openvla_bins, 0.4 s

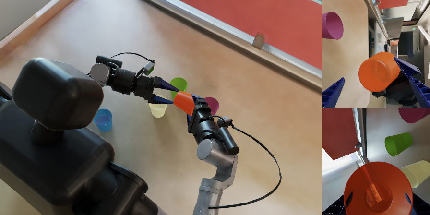R 110 -12 1260, -15 -57 81, -19 82 54, 74. L 47 -43 1273, 97 24 7, 16 -40 -90, 103. Camera 1300, 0 -51 -86

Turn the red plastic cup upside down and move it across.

124 128 128 131 118 141 173 139 134 125 95 149 121 255
